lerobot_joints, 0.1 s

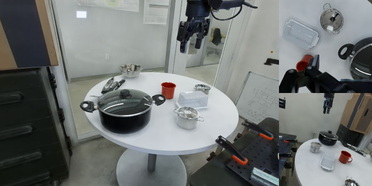R joints 3 -27 11 -148 -1 125 10, 401 81 340, 6 -8 -100, -7 99 -8, 81. Camera 39 552 446, 74 -50 -45, -56 -83 2
{"j1.pos": 2.9, "j2.pos": -26.7, "j3.pos": 10.7, "j4.pos": -147.9, "j5.pos": -0.9, "j6.pos": 125.2, "j7.pos": 9.6, "grip.pos": 99}

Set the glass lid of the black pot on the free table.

{"j1.pos": 3.9, "j2.pos": -21.5, "j3.pos": 12.7, "j4.pos": -144.8, "j5.pos": 0.8, "j6.pos": 129.0, "j7.pos": 13.2, "grip.pos": 100}
